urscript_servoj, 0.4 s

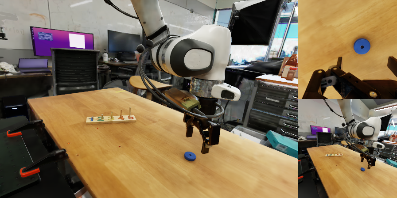R joints -34 38 5 -108 -6 148 1, 555 -308 49, 2 -1 -100, 44 90 0, 83. Camera 125 -511 335, 67 68 -31, 73 -68 8
servoj([-0.5878, 0.6641, 0.0856, -1.8926, -0.0972, 2.5835, 0.0130])
rq_move(3)

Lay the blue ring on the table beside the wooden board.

servoj([-0.5922, 0.5222, 0.0934, -1.9484, -0.0724, 2.4764, -0.0016])
rq_move(4)
